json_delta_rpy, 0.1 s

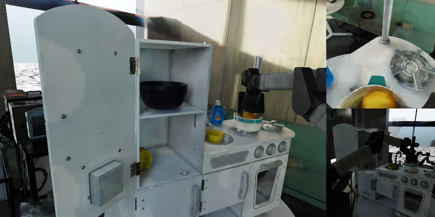R 540 -396 73, 44 -70 -57, -83 -56 5, 57. Camera 45 476 323, 78 -58 -23, -59 -81 3

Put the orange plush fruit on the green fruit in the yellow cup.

{"arm": {"position": {"x": -0.4, "y": 0.3, "z": -0.5}, "grip": 0.65}}
